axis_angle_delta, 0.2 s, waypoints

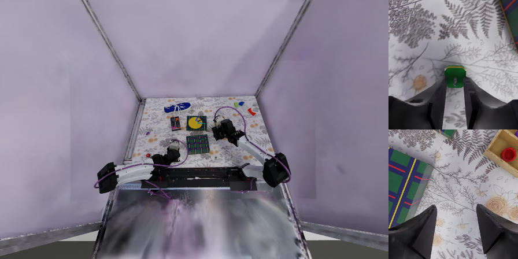R 281 -144 114, 61 36 -71, 50 -87 0, 50. L 155 168 32, 71 -20 -68, -26 -97 1, 20. Camera -169 10 958, 50 2 -86, 0 -100 -2

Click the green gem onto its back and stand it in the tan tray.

right position: 0.0 0.0 0.0; rotation: 0.42 -0.89 -0.17 0.1; gripper: 5.0
left position: -0.1 0.1 -0.1; rotation: 0.89 0.45 -0.02 0.5; gripper: 2.0
